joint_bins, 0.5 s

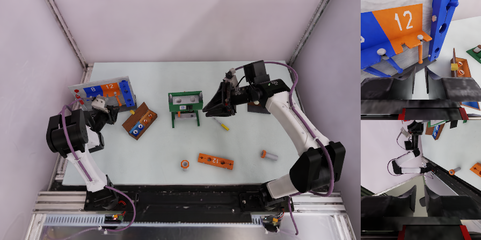R joints 17 84 78 -48 -57 47, 253 -67 296, 7 89 -44, -14 -43 -89, 23. L joints 19 112 28 72 38 7, 415 343 72, 93 -33 -14, -33 -94 0, 25. Camera -179 16 960, 51 2 -86, 1 -100 -1

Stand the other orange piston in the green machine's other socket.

124 142 134 113 102 121 70 128 128 128 128 128 128 74
